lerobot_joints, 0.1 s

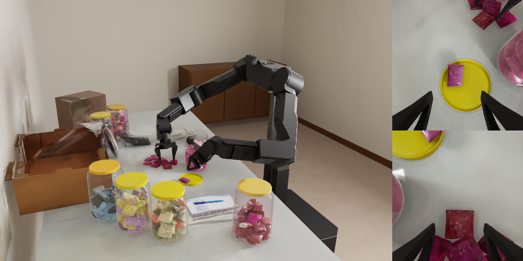R joints -66 5 80 -33 -47 53 34, 561 22 42, 4 47 -88, 100 -9 0, 64. L joints 27 -34 -20 82 46 -38 -63, 493 226 93, 40 -49 -78, -77 -64 0, 63. Camera 981 1630 809, -32 -88 -34, -94 34 0
{"right_j1.pos": -65.9, "right_j2.pos": 4.6, "right_j3.pos": 80.3, "right_j4.pos": -32.5, "right_j5.pos": -47.5, "right_j6.pos": 53.0, "right_j7.pos": 34.0, "right_grip.pos": 64, "left_j1.pos": 27.5, "left_j2.pos": -34.1, "left_j3.pos": -20.2, "left_j4.pos": 82.2, "left_j5.pos": 46.5, "left_j6.pos": -37.9, "left_j7.pos": -62.5, "left_grip.pos": 63}

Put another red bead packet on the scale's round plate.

{"right_j1.pos": -65.4, "right_j2.pos": 2.7, "right_j3.pos": 81.2, "right_j4.pos": -28.5, "right_j5.pos": -45.6, "right_j6.pos": 53.4, "right_j7.pos": 31.2, "right_grip.pos": 64, "left_j1.pos": 27.5, "left_j2.pos": -34.1, "left_j3.pos": -20.2, "left_j4.pos": 82.2, "left_j5.pos": 46.5, "left_j6.pos": -37.9, "left_j7.pos": -62.5, "left_grip.pos": 64}
